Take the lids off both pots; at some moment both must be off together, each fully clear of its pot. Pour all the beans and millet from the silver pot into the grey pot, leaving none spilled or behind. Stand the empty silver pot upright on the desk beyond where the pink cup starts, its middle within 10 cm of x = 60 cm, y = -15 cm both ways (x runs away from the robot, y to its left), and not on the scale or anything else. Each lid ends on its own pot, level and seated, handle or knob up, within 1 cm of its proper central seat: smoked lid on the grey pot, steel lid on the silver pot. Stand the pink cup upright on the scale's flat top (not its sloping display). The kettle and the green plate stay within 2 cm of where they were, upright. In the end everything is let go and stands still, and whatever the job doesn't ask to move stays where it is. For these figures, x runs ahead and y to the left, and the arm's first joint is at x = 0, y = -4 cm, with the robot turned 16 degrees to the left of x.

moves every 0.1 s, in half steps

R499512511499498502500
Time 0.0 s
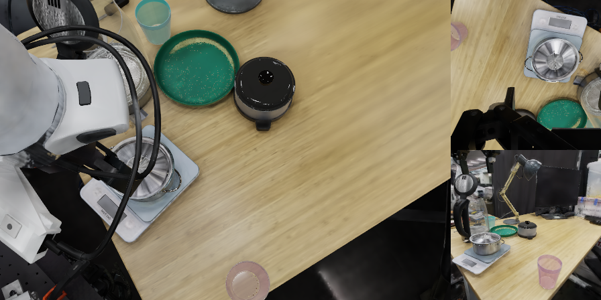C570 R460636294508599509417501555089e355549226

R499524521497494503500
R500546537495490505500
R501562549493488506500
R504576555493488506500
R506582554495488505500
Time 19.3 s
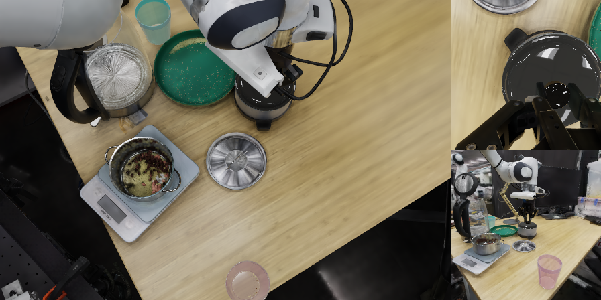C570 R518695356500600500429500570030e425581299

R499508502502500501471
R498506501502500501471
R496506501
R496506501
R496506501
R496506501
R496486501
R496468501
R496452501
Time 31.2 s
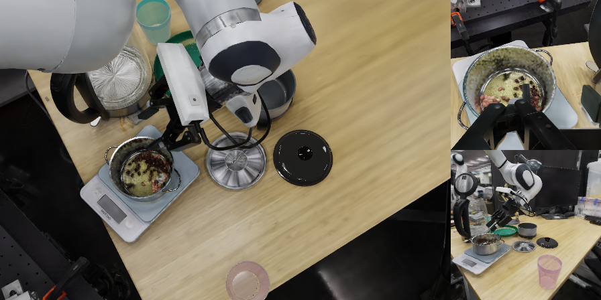C570 R462689325426563476467497594059e427579295

R497500505494506502500
R497498505494506502500
R497498505494506502500
R499498504496504501500
hold
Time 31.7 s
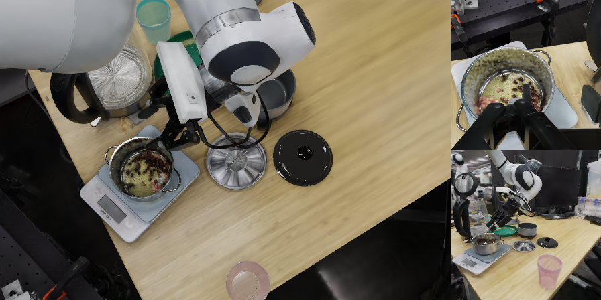C570 R461689325426563477469499595059e427579296

hold
hold
hold
R504498501
R504498501
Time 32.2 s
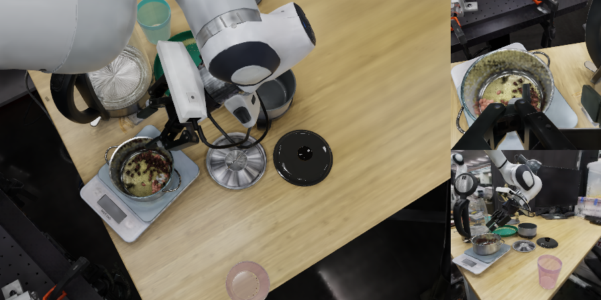C570 R461689325425562477469499595059e427579295

hold
hold
hold
R487514497
R475528492
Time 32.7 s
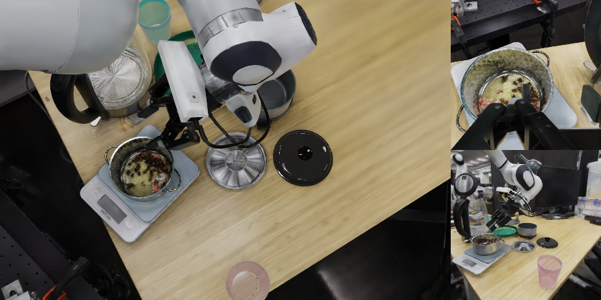C570 R461689326425562477469499595059e427580295

R461544486
R449558481
R449560481
R452556482
R465538487503498495460
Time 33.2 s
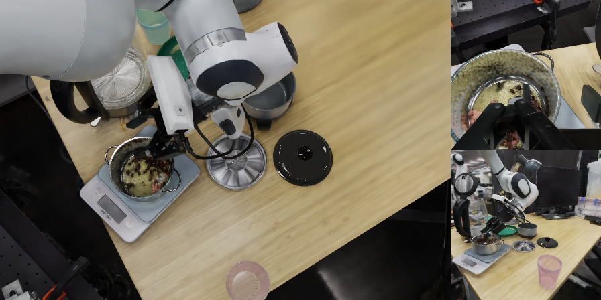C570 R454697323423560476470500595057e427580296

R479522491503498495460
R488512495505498495460
R495508495504498493460
R495508495504498493464
R495508495504498493473
